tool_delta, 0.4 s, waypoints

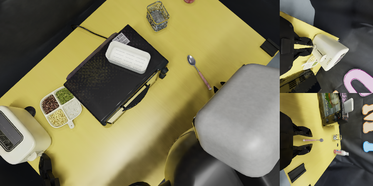R 334 894 180, -43 54 72, 86 -1 52, 31. L -413 954 -115, -40 41 82, 58 -57 57, 5. Camera 1001, 0 99 17, 100 0 0

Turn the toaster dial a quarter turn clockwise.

R504500494500500501501 L500500500500500500495
